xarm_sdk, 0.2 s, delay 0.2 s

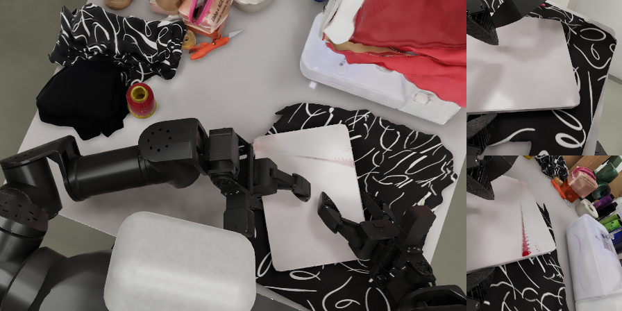R 377 -172 54, 50 66 -56, 48 -75 -46, 92. L 301 -89 45, -2 -55 -83, -49 73 -48, 92. Camera 138 -53 1303, 16 8 -98, 46 -89 0
right.set_servo_cartesian([376.7, -172.0, 53.8, -140.4, -43.7, 3.0])
right.set_gripper_position(850)
left.set_servo_cartesian([300.8, -88.8, 45.5, -150.3, -16.5, -155.2])
left.set_gripper_position(850)

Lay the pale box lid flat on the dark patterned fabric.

right.set_servo_cartesian([357.0, -221.5, 51.1, -139.4, -42.6, -14.5])
right.set_gripper_position(848)
left.set_servo_cartesian([321.9, -134.1, 48.7, -150.7, -10.1, -169.8])
